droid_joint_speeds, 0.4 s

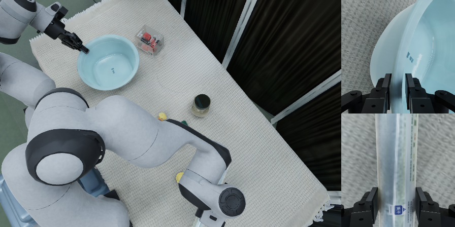R joints -105 -37 97 -152 63 138 40, 376 -375 76, 0 0 -100, -56 83 -1, 36. L joints 34 -18 34 -169 -37 122 11, 214 392 134, 43 -59 -68, 41 -54 73, 15. Camera 255 -270 1039, 15 25 -96, 87 -49 1

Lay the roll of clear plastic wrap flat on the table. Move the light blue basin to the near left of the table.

[-0.44, -0.08, 0.36, 0.16, 0.15, 0.03, 0.00, 1.00, -0.01, 0.28, 0.05, 0.05, -0.15, 0.04, 0.28, 0.99]
